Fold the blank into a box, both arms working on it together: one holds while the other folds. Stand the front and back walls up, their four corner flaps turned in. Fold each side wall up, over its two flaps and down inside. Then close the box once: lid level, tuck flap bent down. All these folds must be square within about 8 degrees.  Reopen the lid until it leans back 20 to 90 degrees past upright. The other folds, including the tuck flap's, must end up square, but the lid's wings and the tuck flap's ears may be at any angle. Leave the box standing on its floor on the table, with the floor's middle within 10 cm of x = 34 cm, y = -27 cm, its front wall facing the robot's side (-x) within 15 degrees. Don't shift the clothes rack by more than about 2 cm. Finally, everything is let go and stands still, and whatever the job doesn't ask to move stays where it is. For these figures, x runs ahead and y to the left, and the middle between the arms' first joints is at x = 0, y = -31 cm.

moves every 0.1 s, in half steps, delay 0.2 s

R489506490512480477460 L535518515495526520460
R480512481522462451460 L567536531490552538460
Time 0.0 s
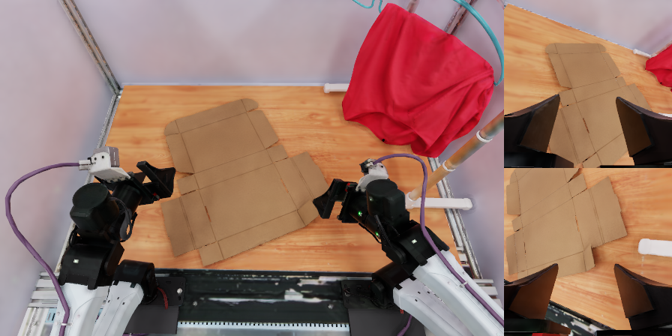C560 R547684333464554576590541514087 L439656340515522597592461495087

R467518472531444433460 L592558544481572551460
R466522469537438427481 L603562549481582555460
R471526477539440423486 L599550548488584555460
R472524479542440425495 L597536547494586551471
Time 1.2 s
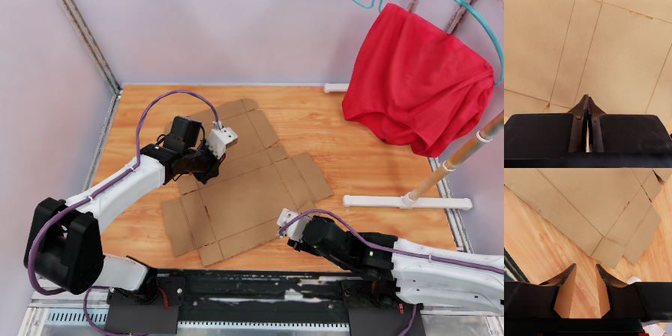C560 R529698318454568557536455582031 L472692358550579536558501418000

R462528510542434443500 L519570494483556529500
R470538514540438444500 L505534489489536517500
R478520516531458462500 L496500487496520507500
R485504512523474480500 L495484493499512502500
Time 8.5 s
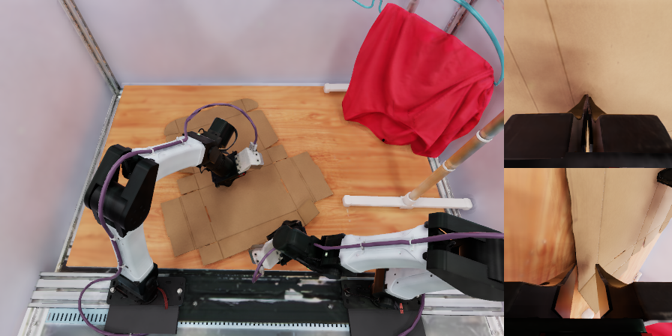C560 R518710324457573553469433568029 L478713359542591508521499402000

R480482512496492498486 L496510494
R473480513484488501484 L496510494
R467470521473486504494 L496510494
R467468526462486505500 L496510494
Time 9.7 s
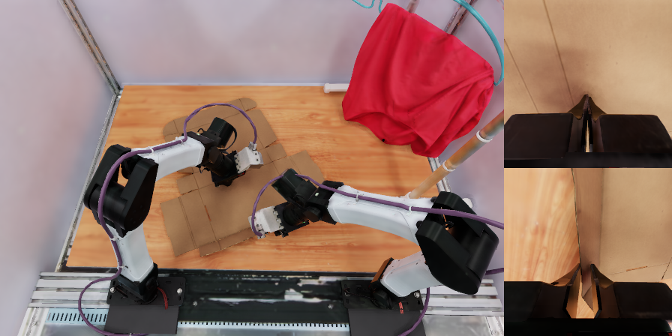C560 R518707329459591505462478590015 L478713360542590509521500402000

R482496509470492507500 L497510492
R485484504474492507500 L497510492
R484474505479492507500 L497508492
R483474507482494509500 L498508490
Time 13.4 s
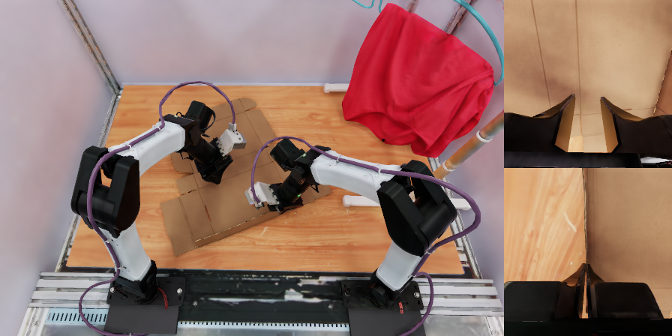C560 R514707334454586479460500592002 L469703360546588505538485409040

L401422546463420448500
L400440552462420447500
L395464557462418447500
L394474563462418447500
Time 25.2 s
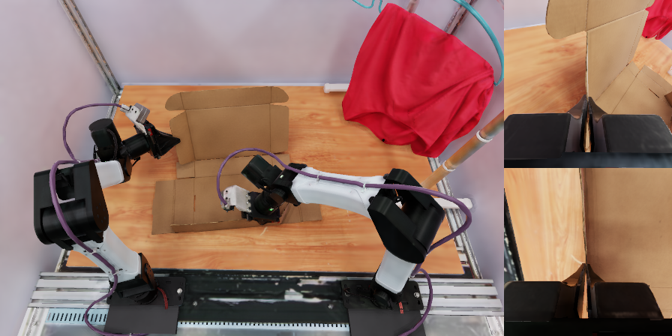C560 R500707326456589492492505600002 L440683384573518566568469433002

R463498542515518514499 L516424472506518483499
R463498542515518514499 L515428474505518482499
R463500542515518514499 L516436477504518484499
R463500542515518514499 L517452484502516487499
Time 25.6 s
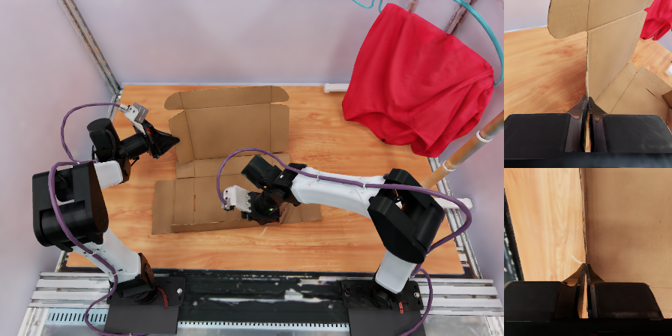C560 R500707326456589492492505600002 L440681383574516565566469432002

R465500543513518513499 L516470490501512489499
R466500541513518513499 L516480495501510494499
R466500541513518513499 L512484499502508496498
R465500538513518513499 L509490500501506498498
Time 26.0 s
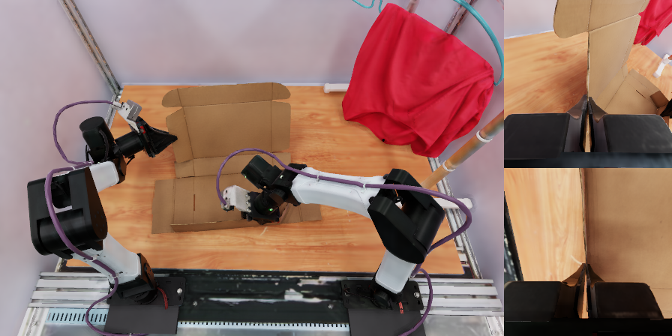C560 R500707326456589493492504600002 L440675381577512563563466430002

R466500537513518513499 L506496501
R466500537512518513499 L504504502
R467500535512516513499 L503506504
R467500535512516513499 L503506504
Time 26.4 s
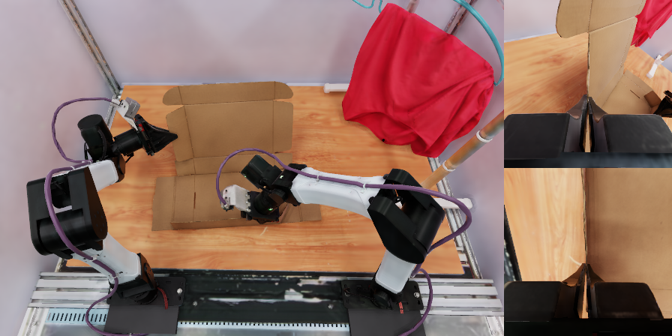C560 R500707327456589494493503600002 L441673380579509560559465427002

R467500535512516513499 L501506503
R467500535512516513499 L499508502
R467500535512514513499 L499508502
R467500535512514513499 L497508501
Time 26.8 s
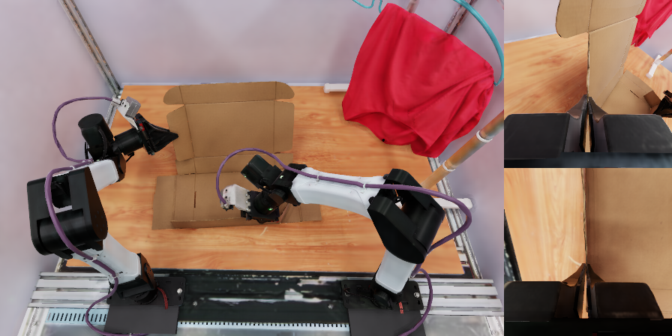C560 R500707327456590495494503600002 L441672380579509560559466427002

R467500535512514513499 L497508501
R467500535512514513499 L497508501
R467498535511514514499 L497508501
R500500500500500500499 L500500500500500500499
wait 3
R499492506 L500492491508494502499
R496484507502504501499 L502484483513488505499
R492484512504506502499 L501484480520482505499
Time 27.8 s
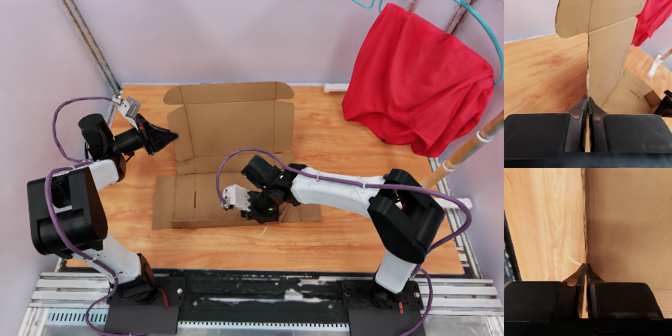C560 R500707327456590495494503600002 L441673380580509560559466427002

R487484516504508504499 L498482481523480507499
R483484521508510506499 L497486487526478506499
R478484525507512508499 L494486490526478506499
R475484528509512509499 L492488494529476505499
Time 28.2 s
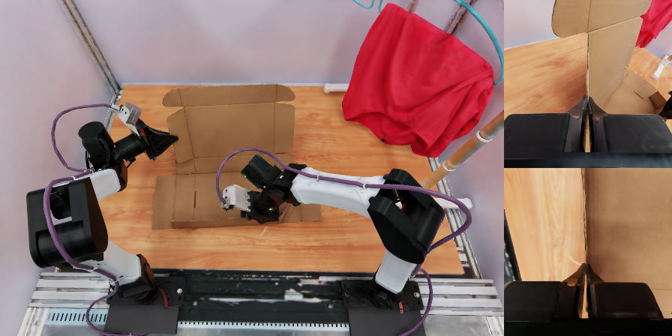C560 R500707327456590495493503600002 L442671377576507565564473428002

R469484534510516512499 L489488495529474505499
R469486536512516513499 L488488492531476505499
R466488537512516513499 L488486489531476505499
R466488537512516513499 L487482494528480503499
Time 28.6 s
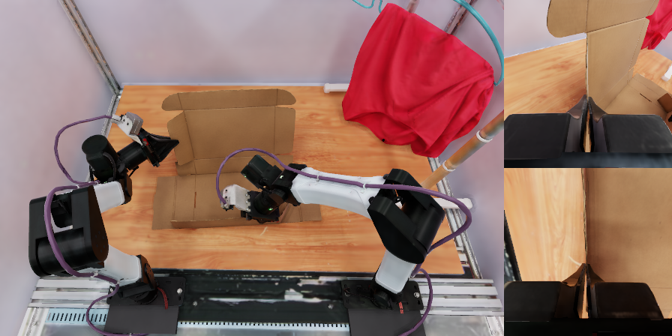C560 R500707327456590495493503600002 L442672375571504570569480431002

R466490537513516513499 L487486495523484503499
R466494537512516513499 L486490497520486501499
R466496537512516513499 L484494496518488500499
R466498537512514513499 L483500494516488499499
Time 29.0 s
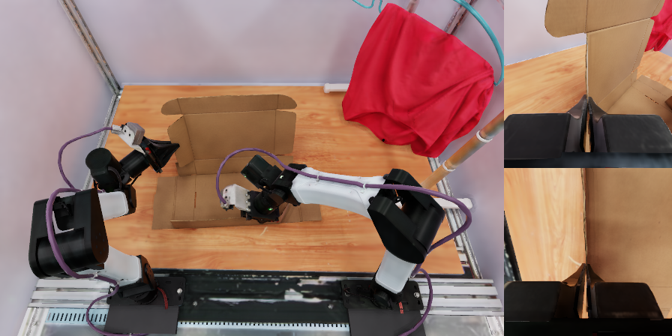C560 R500707327456590495494503600002 L443672372568498573573488432002

R467500535512514513499 L483506494513488500499
R467500535512514513499 L482504495510488498499
R467500535512514513499 L482500500507490499499
R467500535512514513499 L483500503505490498499
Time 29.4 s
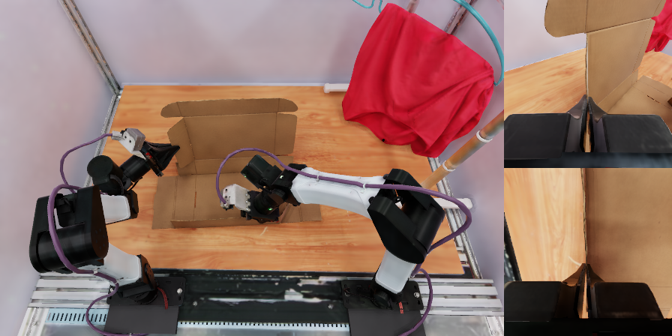C560 R500707327456590495494503600002 L443673370567494574573492432002

R467500535512514513499 L485500504505490498499
R467500535512514513499 L485500504504490497499
R467500535512514513499 L485502504504490497499
R467500535512514513499 L485500504503490499499
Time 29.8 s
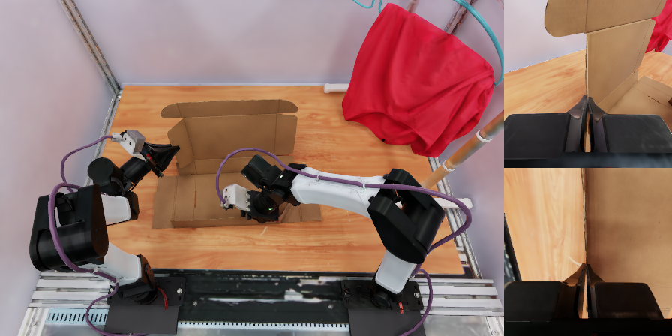C560 R500707327456590495494503600002 L443673370567493574573493432002

R467500535512514513499 L487500504503492499499
R467500535512514513499 L487500504501492498499
R467500535512514513499 L487500507500494500499
R467500535512514513499 L487500507498494499499
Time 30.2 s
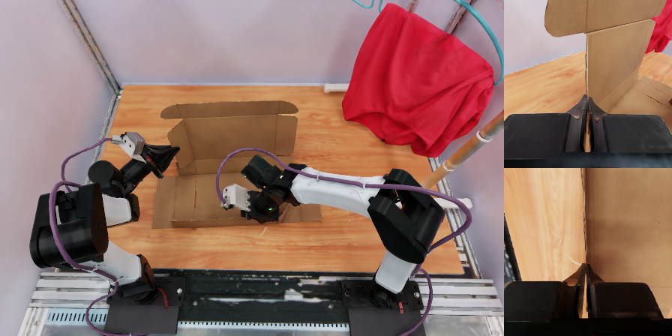C560 R500707327456590495495503600002 L443672369567492574573494432002

R467500535512514513499 L487502507498494499499
R467500535512514513499 L489502508498494499499
R467500535512514513499 L490500506
R467500535512514513499 L490500506
R469500534512514513499 L493500505
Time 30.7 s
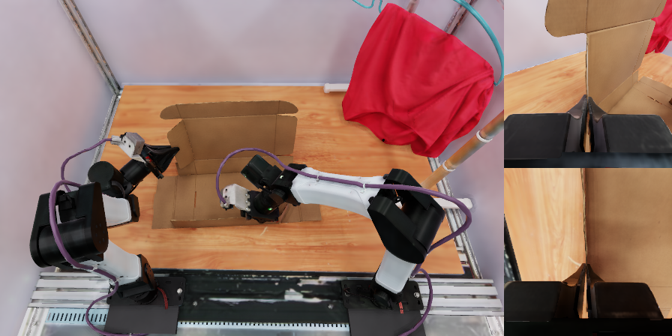C560 R499707328456589495494502600002 L443673369567491574574493433002

R470500532510514512499 L496500504
R470500532510514512499 L496500504
R471500530510514512499 L496500504
R471500530510514512499 L496500504
R471500530510514512499 L497500505
R471500530510514512499 L498500504
R471500530510514512499 L498500504
R471500530510514512499 L496500503
R471500530510514512499
R471500530510512512499
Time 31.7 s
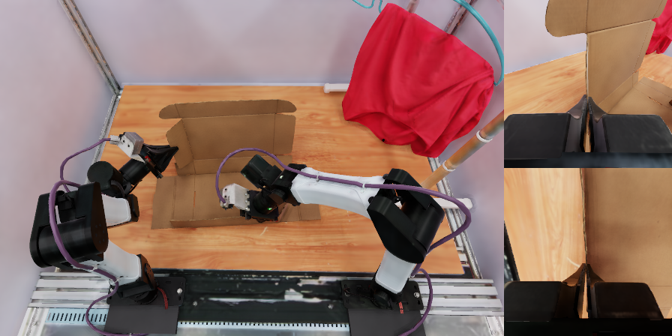C560 R499707328455589496494502600002 L442673369566491575574493433002

R471500530510512512499
R472500529510512512499
R472500529510512512499
R472500529510512512499
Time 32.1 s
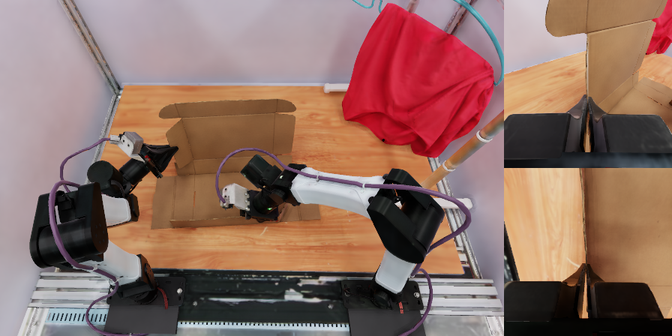C560 R499707328455589496495502600002 L442673370566492575575493434002

R472500529510512512499
R472488529508512511499 L499494502497502501499
R473476527508512511499 L501488503494504499499
R472466529508512511499 L500480509487508498499
R473456527508512511499 L500472513483514498499
R475458523506512510499 L504474520479522498499
R477460520504512509499 L508476520479530498499
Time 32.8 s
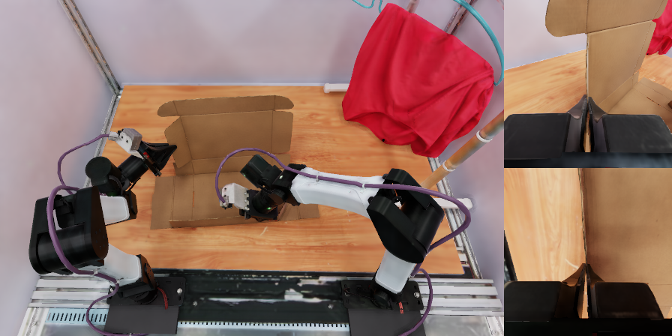C560 R498707329454589498495500600002 L441672371564495576576488436002

R481466515503512508499 L512486517475534496499
R483472512500512509499 L513496513476536495499
R484478510500512509499 L513504513477536493499
R485482508500512509499 L515508510480534495499
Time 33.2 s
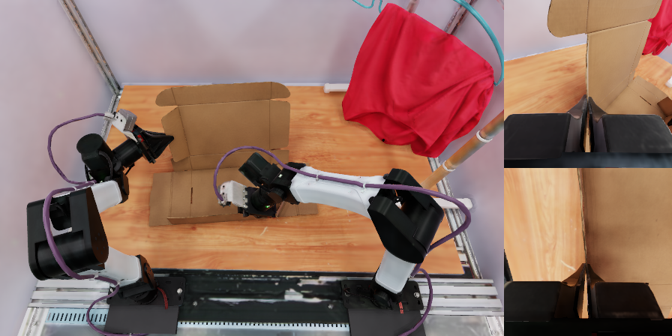C560 R497706331454589501495497600002 L439669377568503573572477434002

R485486508500512509499 L516504504487532495499
R487492509498512508499 L520502492496528496499
R489498508498512508499 L521500486502526496499
R493502505497512505499 L523502480504526496499
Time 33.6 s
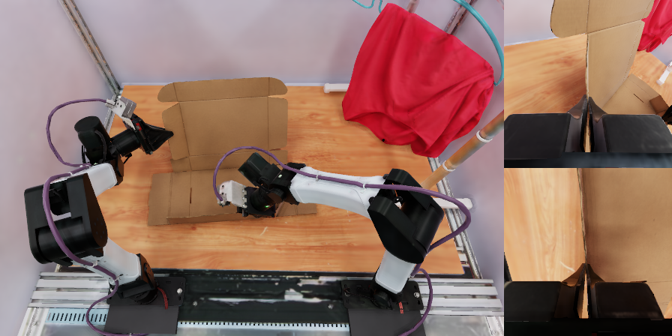C560 R496706331453588501495496600002 L437672382572511568567467434002

R493504505497512505499 L526500480506526496499
R493504505497512505499 L526500480508524497499
R493502505497512505499 L528500480508524497499
R493502505497512505499 L528498480508524497499
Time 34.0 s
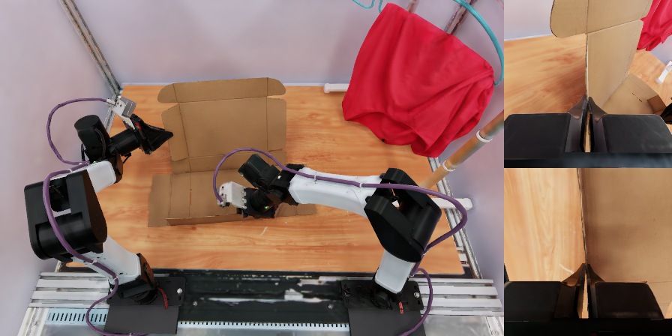C560 R496707331453588501495496600002 L437673382573512568567465434002

R493500505497512505499 L528498480508524497499
R493500505497512505499 L528498480508524497499
R493500505497512505499 L528498480508524497499
R493500505497512505499 L528498480508524497499
R493500505497512505499 L528498480508524497499
R493500505497512505499 L526498480505522498499
R493500505497512505499 L525498481505518498499
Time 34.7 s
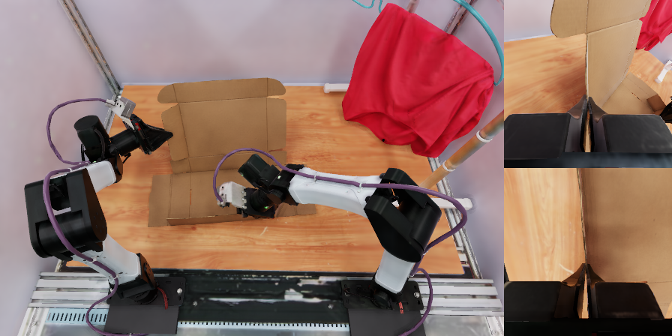C560 R496707331453588501495496600002 L437673382574511567566466433002

R493500505497512505499 L521498481503516499499
R493500505497512505499 L520498483501514498499
R494502504497510505499 L517500484501512498499
R494500504497510505499 L516500486499510497499
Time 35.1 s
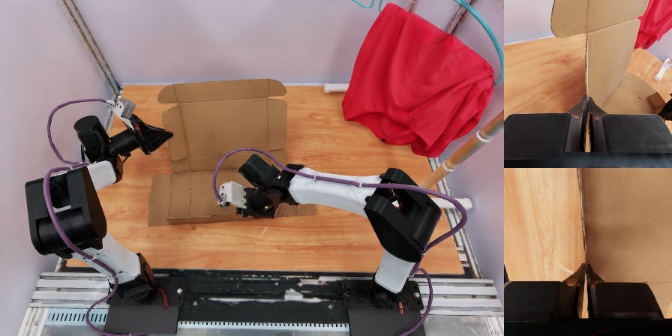C560 R496707331453588501495496600002 L437673382576510565564468430002

R494500504497510505499 L513500487497508496499
R494500504497510505499 L513502488496506496499
R496502504498508504499 L510502489494504495499
R496502504498508504499 L507502490494504495499
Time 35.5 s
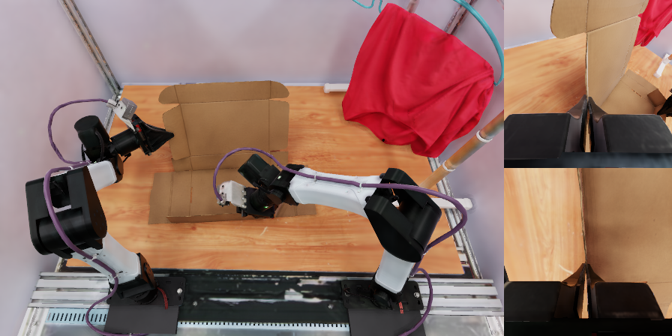C560 R496707331453588502497496600002 L438673381577509563562471427002

R496502504498508504499 L507504490492502494499
R496502504498508504499 L506504492492502494499
R494502504498508504499 L506504492491502496499
R494502504498508504499 L506504492491502496499
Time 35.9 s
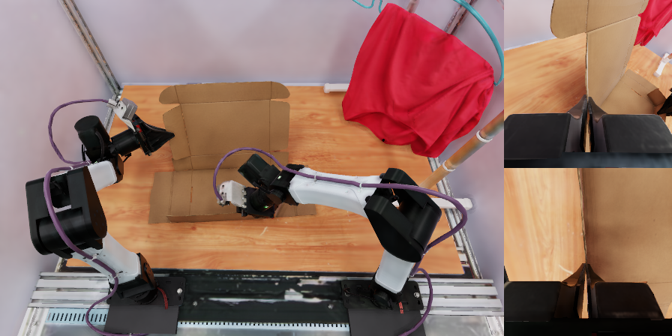C560 R496707331453588502497496600002 L438673381578508562562472427002

R494502504498508504499 L505504494491502496499
R494502504498506504499 L505504494491502496499
R494500504497506505499 L505502494491502496499
R494500504498506504499 L503502495493502496499
R496502504498506504499 L505502494493502496499
R496502504498506504499 L504502496493502496499
R496502504498506504499 L503502495493502496499
R494502504498506504499 L503502495493502496499
R494502504500506504499 L504502496495502497499
R496500504500506504499 L504502496495502497499
R496502504498506504499 L504502496495502497499
R496502504498506504499 L505502487493502496499
R494502504498506504499 L505504480491502496499
R496502504498506504499 L505504480491502496499
R496500504498506504499 L506504474490502497499
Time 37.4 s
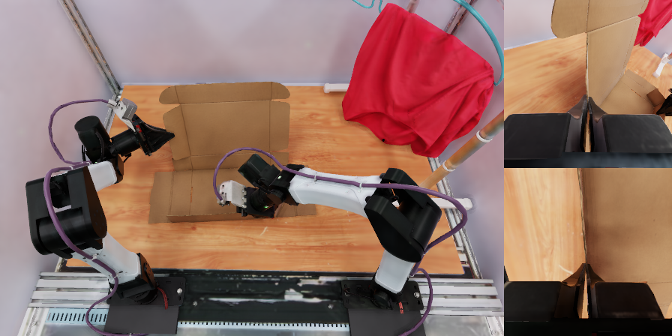C560 R496707331453588502497496600002 L438673381578508562562471427002

R496502504498506504499 L505504471490502497499
R496500504498506504499 L505506473490502497499
R494502504498506504499 L505506471492502498499
R494502504500506504499 L505506473494502499499
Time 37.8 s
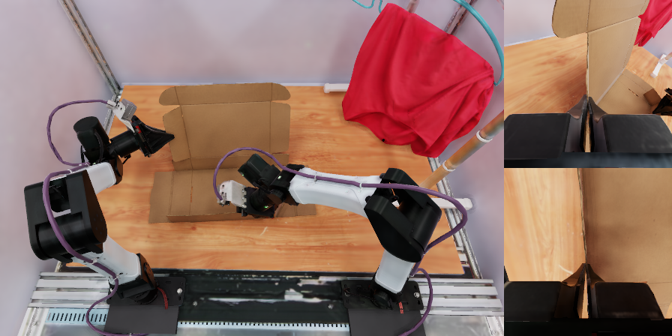C560 R496707331453588502498496600002 L439672379578509562562468428002

R494502504500506504499 L503506477
R494500504500506504499 L503506481
R495500502498506504499 L502504487
R495502502498504504499 L500504491
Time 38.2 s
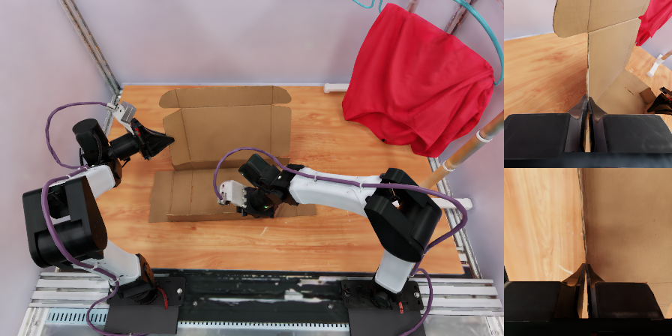C560 R496707332452588502498496600002 L439672376578510562561466429002

R495502502498504504499 L499502493
R495502502 L500502496
R495502502 L500502496
R495500502
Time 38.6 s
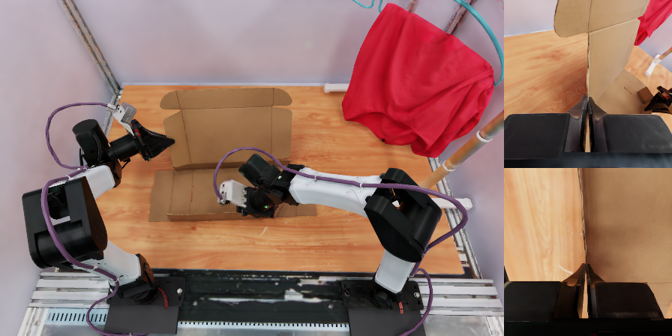C560 R496707332452588502498496600002 L439673376578511561560464429002

R495500502
R495502502
R495502502 L496498503
R495502502 L496496503
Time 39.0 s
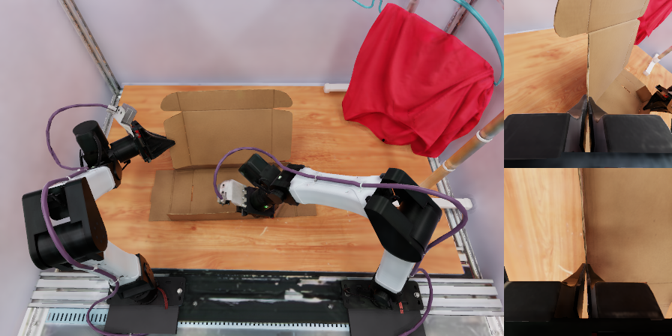C560 R496707332452588503499496600002 L440673375579511561560463429002

R495500502 L496496503
R495502502 L497496505
R495502502 L496494504
R495500502 L497494505
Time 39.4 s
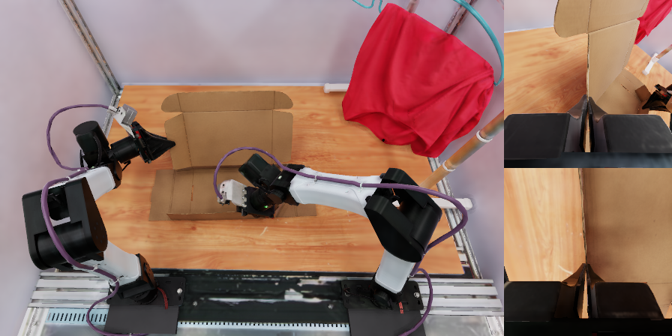C560 R496707332452588503499496600002 L440674374579511560559463429002

R495500502 L497494505
R495500502 L496490509
R495502502 L495486513
R495500502 L495486518
R495502502 L495486522
R495500502 L495486527
R495502502 L494486530
R496502500 L493488528
R496502500 L489492526
R496502500 L488494523
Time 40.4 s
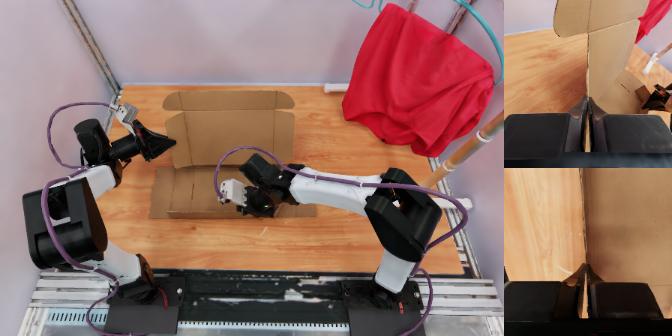C560 R496707332452588503500497600002 L441673375580511559559464428002

R496502500 L488494523
R496502500 L488494523
R496502500 L488494523
R496500500 L488494523
R496502500 L490492520504496502499
